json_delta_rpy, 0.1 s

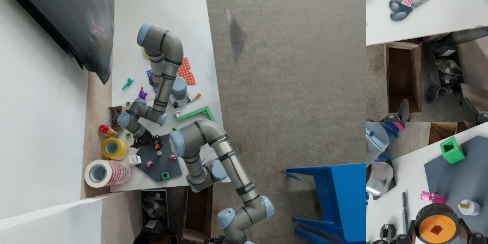R 286 11 173, -34 57 -75, 78 -27 -56, 56. L 213 593 320, 33 -1 -94, 82 -50 29, 70. Camera 219 244 1429, -11 -24 -96, -91 42 0

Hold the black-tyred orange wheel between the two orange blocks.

{"right": {"position": {"x": 3.5, "y": 0.1, "z": 2.5}, "rotation": {"roll": 0.8, "pitch": 0.7, "yaw": -1.1}, "grip": 0.19}, "left": {"position": {"x": 5.1, "y": -3.4, "z": -0.9}, "rotation": {"roll": 0.3, "pitch": -0.4, "yaw": -1.3}}}
